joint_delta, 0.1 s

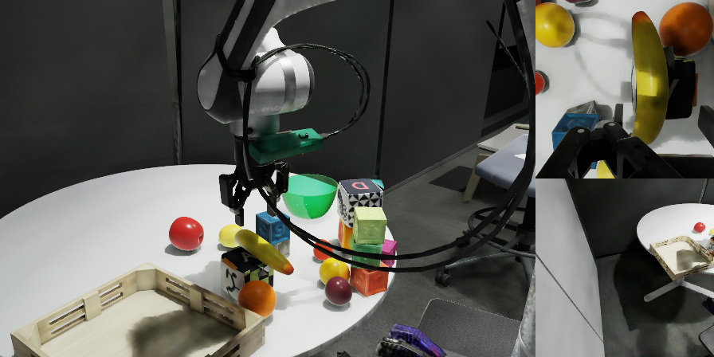R joints -10 24 -15 -121 11 144 -7, 517 -251 159, -1 0 -100, 42 91 0, 70. Camera 73 502 580, 45 -81 -36, -87 -49 0

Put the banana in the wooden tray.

R497502503503503501496501
